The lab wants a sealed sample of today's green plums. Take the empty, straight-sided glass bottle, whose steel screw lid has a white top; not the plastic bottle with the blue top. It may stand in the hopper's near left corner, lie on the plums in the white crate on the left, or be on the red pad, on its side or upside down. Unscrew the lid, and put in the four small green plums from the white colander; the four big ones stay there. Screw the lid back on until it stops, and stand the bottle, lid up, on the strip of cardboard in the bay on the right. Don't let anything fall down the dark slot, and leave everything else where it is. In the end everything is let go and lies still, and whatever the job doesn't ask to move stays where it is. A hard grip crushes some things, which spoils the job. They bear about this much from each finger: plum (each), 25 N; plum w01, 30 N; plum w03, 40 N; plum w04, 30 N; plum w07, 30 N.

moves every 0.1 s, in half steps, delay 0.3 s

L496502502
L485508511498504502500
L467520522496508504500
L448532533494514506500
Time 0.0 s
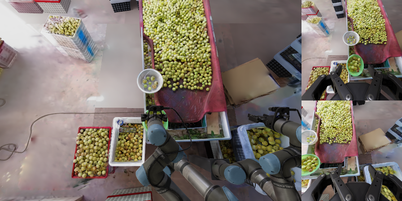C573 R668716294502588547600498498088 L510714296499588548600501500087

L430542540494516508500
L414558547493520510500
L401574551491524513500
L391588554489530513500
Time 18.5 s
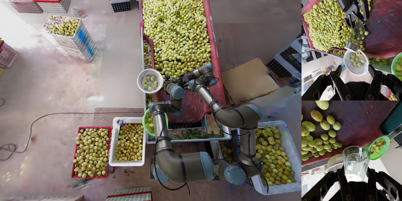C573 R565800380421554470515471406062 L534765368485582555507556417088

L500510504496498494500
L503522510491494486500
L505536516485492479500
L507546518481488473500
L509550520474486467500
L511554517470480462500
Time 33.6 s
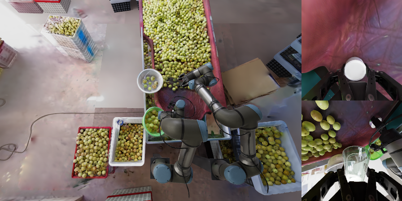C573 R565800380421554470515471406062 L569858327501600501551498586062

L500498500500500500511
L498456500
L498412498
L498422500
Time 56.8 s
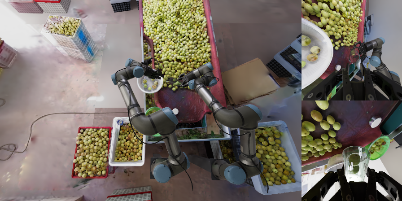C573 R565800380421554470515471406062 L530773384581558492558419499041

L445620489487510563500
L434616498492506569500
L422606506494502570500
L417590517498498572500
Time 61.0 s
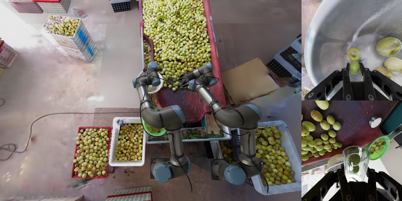C573 R565800380421554470515471406062 L492827387478597486597523509036

hold
L510464503502500496500
L521428509501500490500
L531412510503502476500
L532424508504502466500
L538438502506502460500
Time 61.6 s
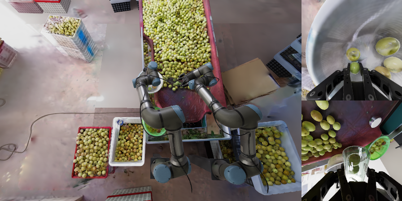C573 R565800380421554470515471406062 L493825387480597486597522509033

L542440502506502460500
L548444499506502462500
L552446497506502460500
L556448495504502460500
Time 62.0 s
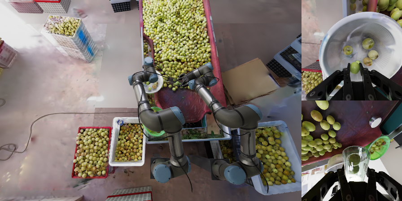C573 R565800380421554470515471406062 L499812388500599488600500508033

L554450495504502460500
L554450495504502462500
L554448495506500460500
L556448495506502460500
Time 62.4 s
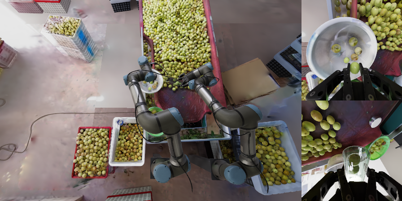C573 R565800380421554470515471406062 L509803387526596490597475506033

L554448495506502460500
L554450493506502460500
L554448495506502460500
L554448495506502460500
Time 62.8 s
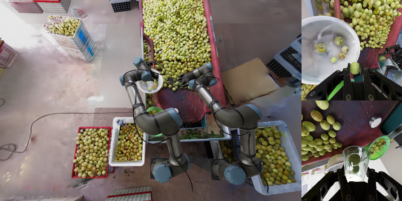C573 R565800380421554470515471406062 L519795386549587492587451504033

L554448495504502460500
L554454495504502460500
L556456495504502460500
L548466497503500474500
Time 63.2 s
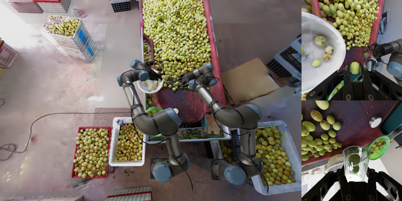C573 R565800380421554470515471406062 L529786385570571494571430501033

L538474498501500490500
L524488499
L516492499
L506498500
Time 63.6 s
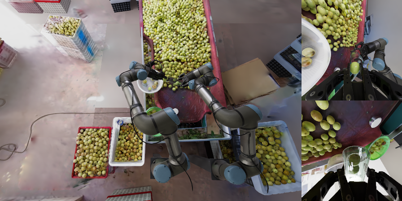C573 R565800380421554470515471406062 L538779384583555494555416500033

L508500500
L508500500
L508498500
L508498500
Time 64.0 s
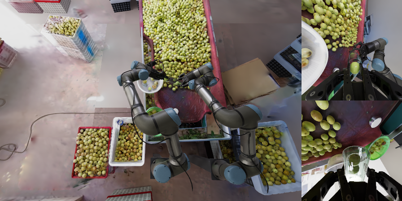C573 R565800380421554470515471406062 L540778384583555494555417499033

L508498498
L508498500
L506496500
L504496500
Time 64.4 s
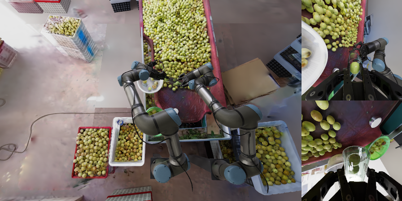C573 R565800380421554470515471406062 L541779384583555494555417499033

L504496500
L502496500
hold
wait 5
L502500500500500500507
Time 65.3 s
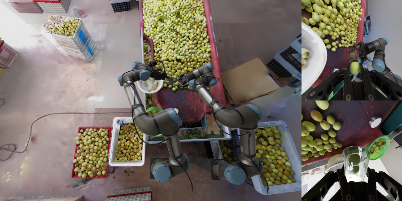C573 R565800380421554470515471406062 L542779384583555494555417499033

L500500500500500500507
L500500500500500500507
hold
L478484501
L456468502
L438458503
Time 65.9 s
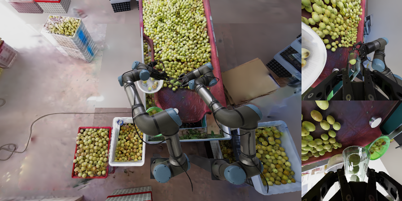C573 R565800380421554470515471406062 L542778384583555494555417499040

L438462503
L460478502
L482494503
L498506500
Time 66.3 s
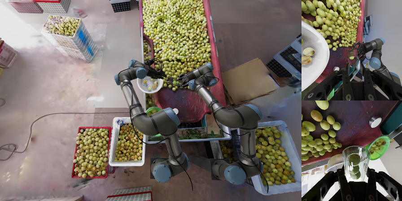C573 R565800380421554470515471406062 L535772385583555494555417499040

L498506500
L498504500
L498504500
L500504500
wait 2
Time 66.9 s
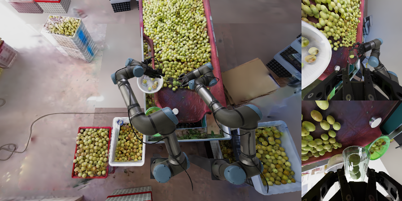C573 R565800380421554470515471406062 L531770385583555494555417499040

hold
L500508498500502502500
L498528492500508508500
L493556484501516520500
L487582477502524530500
L479600475502530538500
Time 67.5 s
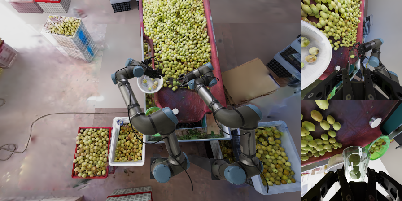C573 R565800380421554470515471406062 L531771385583556494556417499040

L467614478502534544500
L455618482503536550500
L445616489505536554500
L438606497505536556500
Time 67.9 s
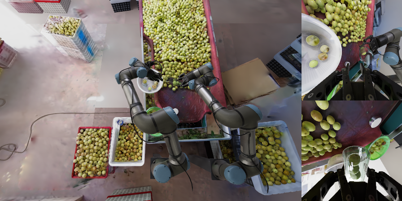C573 R565800380421554470515471406062 L527786381568571483570430488040

L434592506505534556500
L433576514505530552500
L439560517506524546500
L449544519506520540500
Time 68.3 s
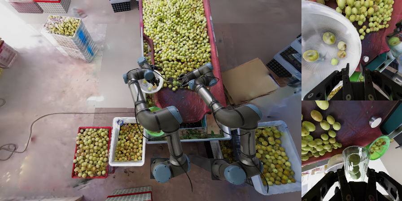C573 R565800380421554470515471406062 L517807379535590473585458468040

L463528516504514532500
L479516511501510520500
L492506504500504508500
hold
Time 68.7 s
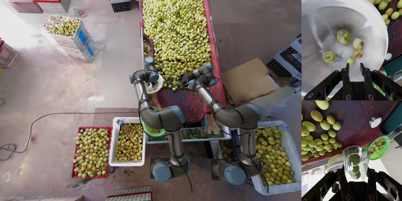C573 R565800380421554470515471406062 L505818382503596473587484454040

hold
hold
hold
hold
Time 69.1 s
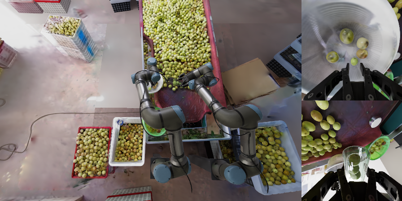C573 R565800380421554470515471406062 L504819383497596474587490451040

L500520496
L499558486
L499574480
L497552484
L498520494
L498506498
L498504498
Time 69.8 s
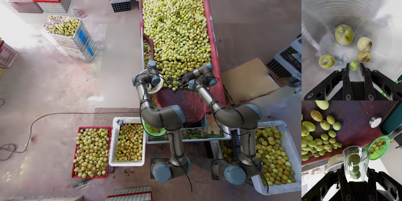C573 R565800380421554470515471406062 L504828381497597474587490451040

L498504498
L498504498
hold
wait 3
L500500500500500500491
